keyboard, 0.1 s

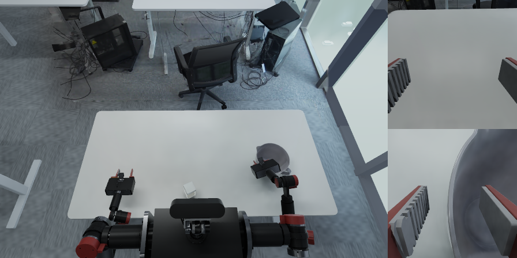R 413 1239 540, -3 72 70, 94 -21 26, 40. L -399 1226 468, -3 40 92, 100 1 3, 70. Camera 1369, 1 85 53, 100 -1 0

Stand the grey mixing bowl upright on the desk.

R> d1 f1 x2
